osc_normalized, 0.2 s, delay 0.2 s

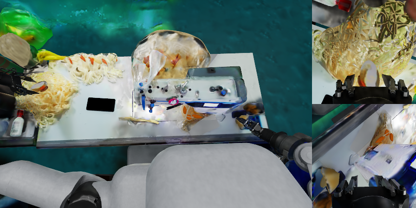R 253 -359 133, 58 35 -74, 36 70 62, 38. L 461 610 110, 11 -32 -94, 94 34 0, 64. Camera 106 29 945, 28 -1 -96, -4 -100 0

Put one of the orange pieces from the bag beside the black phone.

[-0.001, 0.043, -0.029, -0.046, -0.042, 0.069, 0.15, -0.015, 0.025, 0.066, 0.005, 0.004, 0.000, -0.46]
